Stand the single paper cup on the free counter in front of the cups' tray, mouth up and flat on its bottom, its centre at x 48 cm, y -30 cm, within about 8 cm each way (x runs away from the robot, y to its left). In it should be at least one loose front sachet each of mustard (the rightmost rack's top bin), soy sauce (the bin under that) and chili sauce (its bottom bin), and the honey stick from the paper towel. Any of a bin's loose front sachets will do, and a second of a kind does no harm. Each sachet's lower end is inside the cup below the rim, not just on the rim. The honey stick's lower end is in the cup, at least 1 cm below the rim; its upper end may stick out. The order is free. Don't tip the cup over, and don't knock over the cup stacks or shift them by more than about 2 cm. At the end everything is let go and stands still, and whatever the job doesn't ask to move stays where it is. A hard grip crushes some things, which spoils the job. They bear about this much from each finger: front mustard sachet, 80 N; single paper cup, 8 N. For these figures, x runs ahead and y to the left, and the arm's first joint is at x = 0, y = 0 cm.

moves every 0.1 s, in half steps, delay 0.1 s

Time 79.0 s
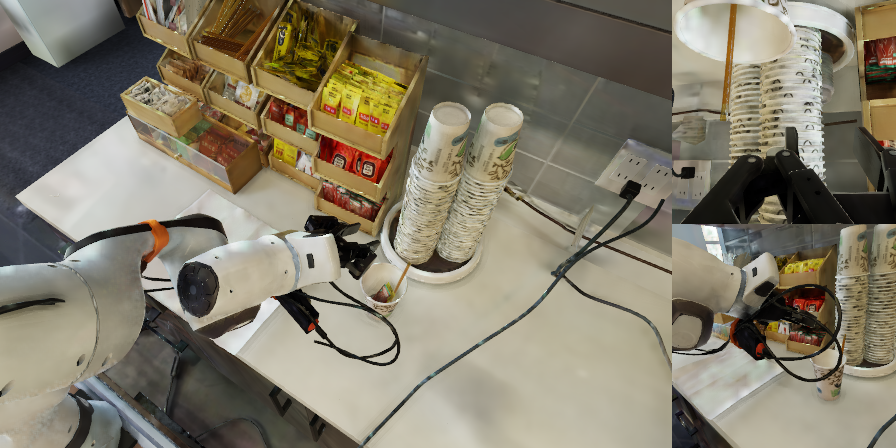C555 R515661358563551558433500574047e412573263

R472452587517460490500
R474452590515460490500
R487464595515460490500
R502478591513464489500
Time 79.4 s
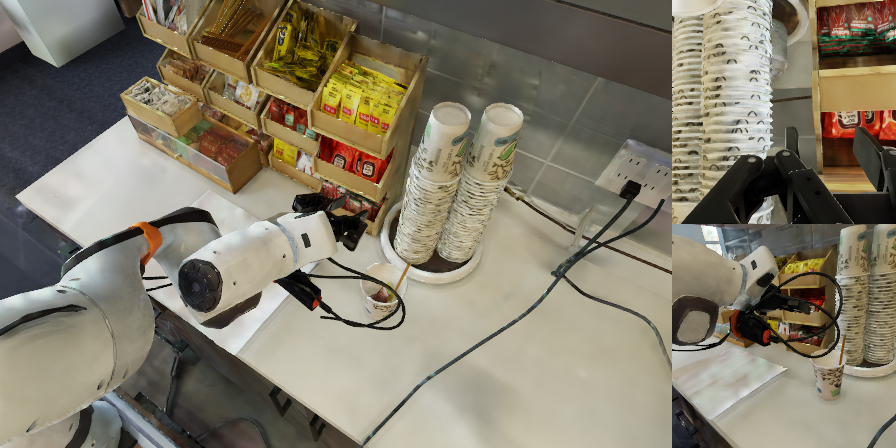C555 R510655371556544570422499562047e418578257

R511490584511468491500
R513498562509474493500
R518506550507480495500
R522510541505484494500
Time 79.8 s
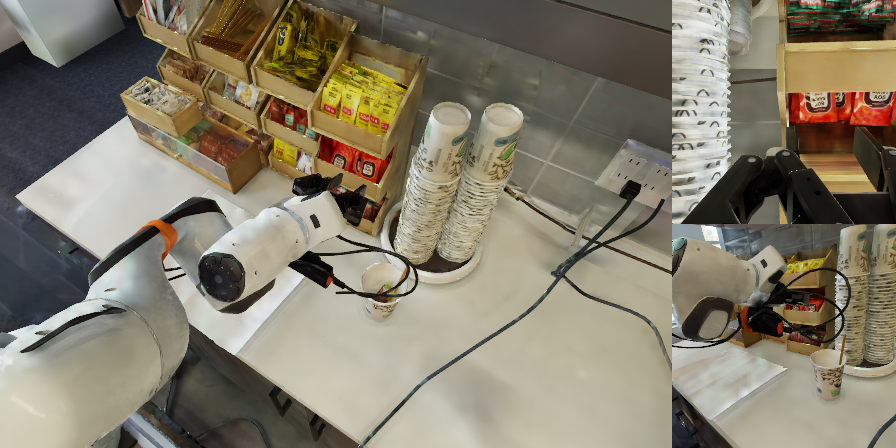C555 R510653381549540577416499554047e426584255

R524514539504484496500
R522514537502486496500
R523512531502486496500
R521512527503488494500
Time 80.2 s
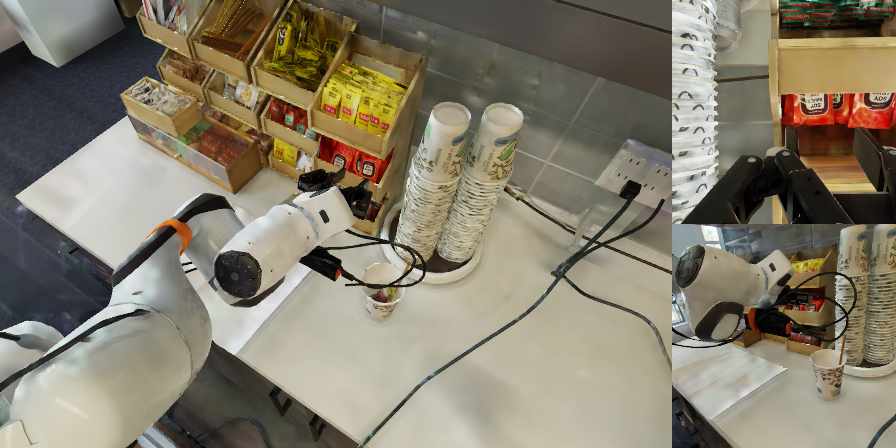C555 R512655385547538579414498552047e431588256

R521510525503488494500
R519512524503488494500
R519512524503490494500
R516510520500490496500
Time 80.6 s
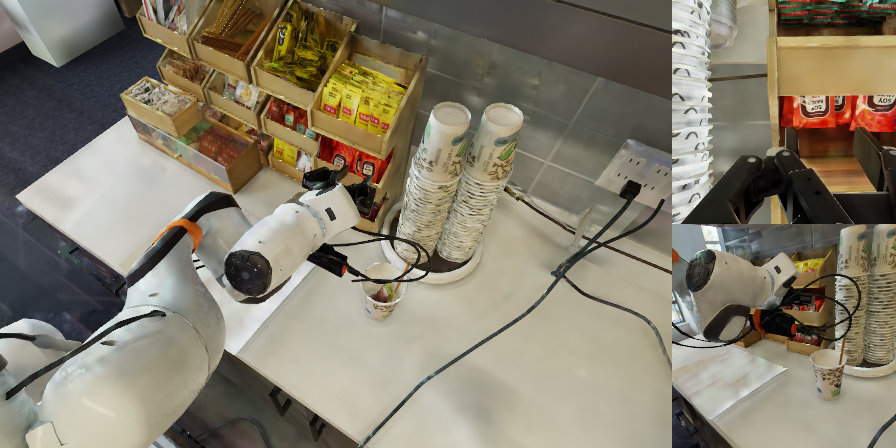C555 R513656387546537581413498550047e434591256

R514508516500492496500
R513506512500492496500
R511506509498492496500
R511506507498492496500
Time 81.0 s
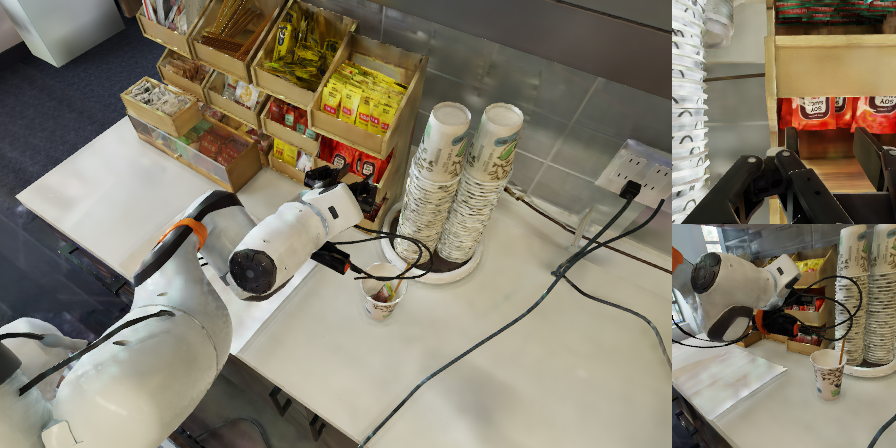C555 R514656388545537581413498550047e436592256

R511506507498492496500
R509506505500494496500
R507504505
R502502504
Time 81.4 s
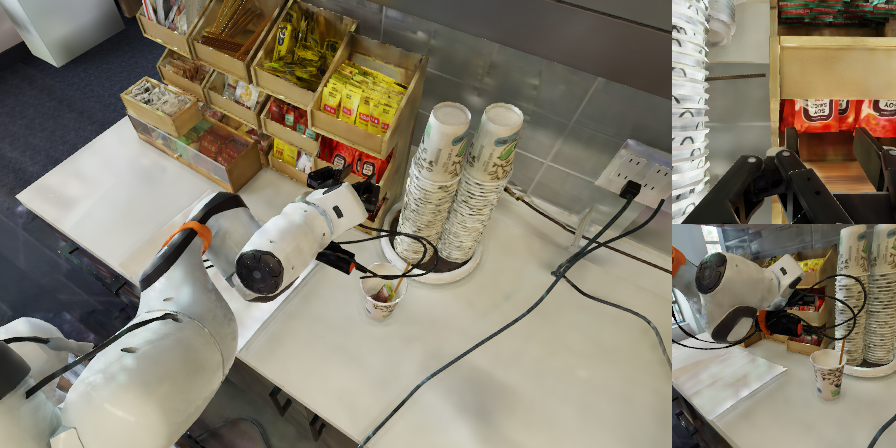C555 R515657389544537582412500547047e437594256

hold
hold
hold
hold
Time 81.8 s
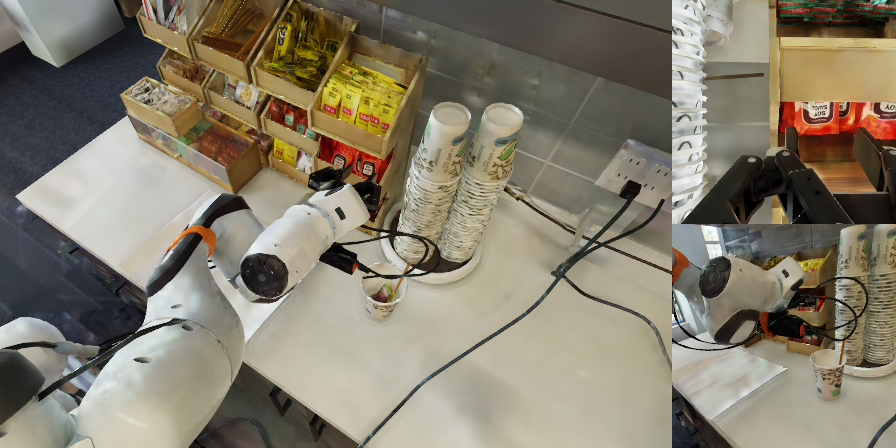C555 R515657390543536583411500546047e438596255

hold
hold
hold
hold
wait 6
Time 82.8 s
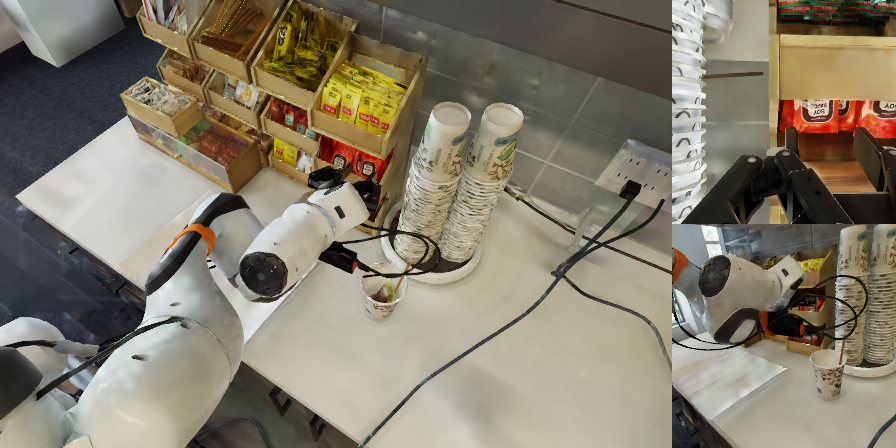C555 R515656390543536583411501546047e438595255

hold
hold
hold
R507506511
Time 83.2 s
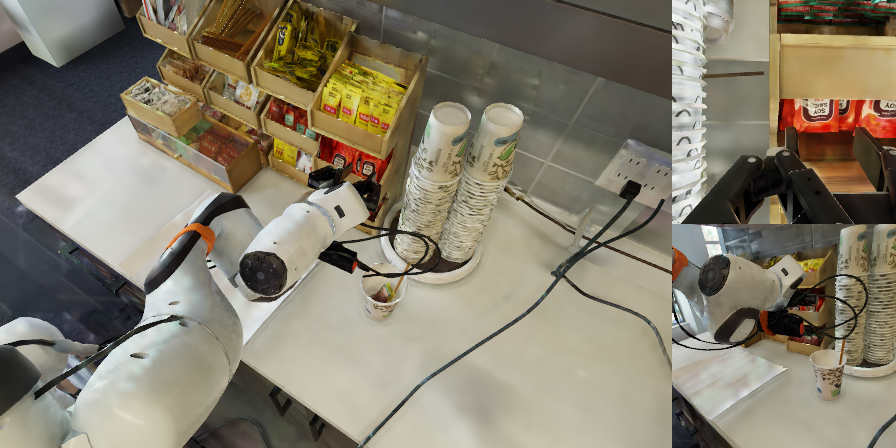C555 R515656390543536583411500546047e438595256

R511512523
R511512523
R519514530
R522514533
